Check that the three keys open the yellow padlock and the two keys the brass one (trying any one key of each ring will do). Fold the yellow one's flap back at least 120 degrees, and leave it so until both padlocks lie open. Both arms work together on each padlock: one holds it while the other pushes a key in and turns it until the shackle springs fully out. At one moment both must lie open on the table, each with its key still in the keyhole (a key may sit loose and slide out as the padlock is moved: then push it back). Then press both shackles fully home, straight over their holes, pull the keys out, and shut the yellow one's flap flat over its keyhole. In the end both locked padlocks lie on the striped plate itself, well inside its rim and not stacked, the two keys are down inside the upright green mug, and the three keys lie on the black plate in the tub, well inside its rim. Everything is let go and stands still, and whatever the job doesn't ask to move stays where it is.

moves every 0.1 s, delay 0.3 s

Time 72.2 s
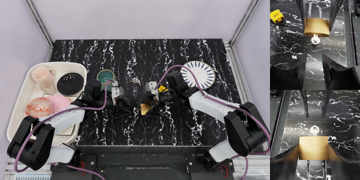C560 R504710344410543494496506600057 L490709345595530504507489401034

R500519485500508497490 L503519476504508505500
R498525494499507497490 L499527487504506509500
R495529510500507499490 L496534501504504512500
R494534520501506500490 L495541510503502511500
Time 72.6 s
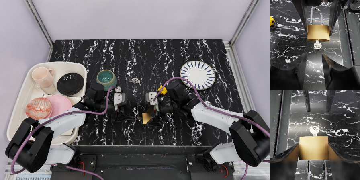C560 R506717336413548498502508600057 L493710339595531496497494400034

R495538521500504499490 L496540516502502508500
R495532521 L497531519504501504500
R496520518 L498516518506501501500
R497518515 L500508520508500498500
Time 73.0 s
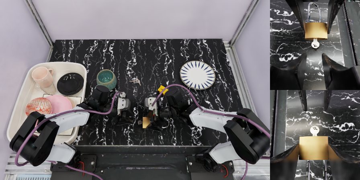C560 R506725336414551501507509599057 L493719338592538491493494400034

R496513514 L501504518508501497500
R495512515503500502490 L502506517506501497500
R495512514 L501506514505501498500
R494510512 L502503513505501497500
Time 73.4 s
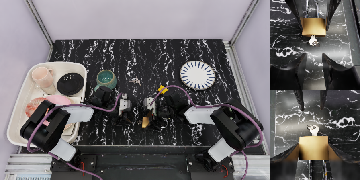C560 R506732339414552503509510599057 L492727340590542490493493401034

R494508511502498502490 L501502511505501497500
R493508511502498502490 L501502511505501497500
R493508511501498502490 L501503511504502497500
R493505509501498502490 L501501509504502497500
